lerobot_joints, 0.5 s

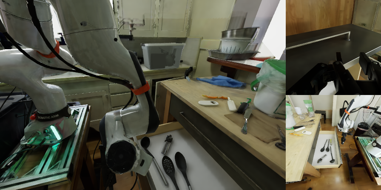R joints -51 33 10 -139 48 141 -92, 327 -152 -195, 14 61 -78, -10 80 60, 36. Camera 278 -541 317, 24 86 -44, 97 -25 2
{"j1.pos": -51.0, "j2.pos": 33.5, "j3.pos": 9.6, "j4.pos": -139.2, "j5.pos": 48.2, "j6.pos": 141.0, "j7.pos": -91.7, "grip.pos": 41}

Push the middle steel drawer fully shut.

{"j1.pos": -51.5, "j2.pos": 46.2, "j3.pos": 12.0, "j4.pos": -131.9, "j5.pos": 52.4, "j6.pos": 147.8, "j7.pos": -95.0, "grip.pos": 41}
